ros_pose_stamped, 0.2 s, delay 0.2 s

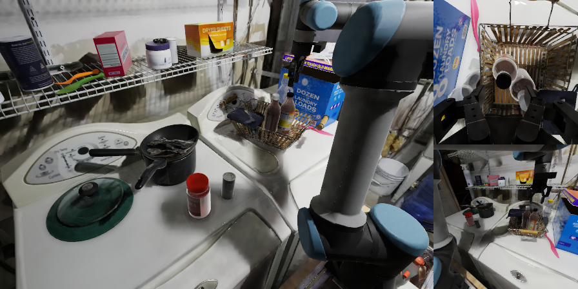R 542 -280 249, 0 0 -100, -34 94 0, 56. Camera 16 514 561, 65 -49 -59, -59 -81 2
pose: {position: {x: 0.5416, y: -0.2797, z: 0.2495}, orientation: {x: 0.170, y: -0.985, z: 0.001, w: 0.001}}
gripper: {position: 0.0557}

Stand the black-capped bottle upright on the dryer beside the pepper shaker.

pose: {position: {x: 0.5434, y: -0.2817, z: 0.2462}, orientation: {x: 0.173, y: -0.985, z: 0.000, w: 0.000}}
gripper: {position: 0.0562}
